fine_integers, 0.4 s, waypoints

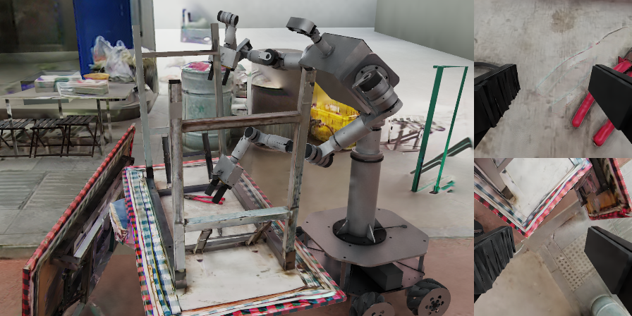R 295 -526 993, 31 -1 -95, 60 -77 20, 72. L 495 12 634, 56 3 -83, 5 -100 -1, 72. Camera 1001 1674 1430, -32 -88 -34, -94 35 0
29496,-52568,99268,28175,10127,4345,7200,49452,1156,63357,-29859,-672,-9104,7200

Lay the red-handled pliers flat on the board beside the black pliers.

29495,-52566,99265,28168,10144,4344,7200,47937,-4686,65481,-30587,7104,-8540,7170
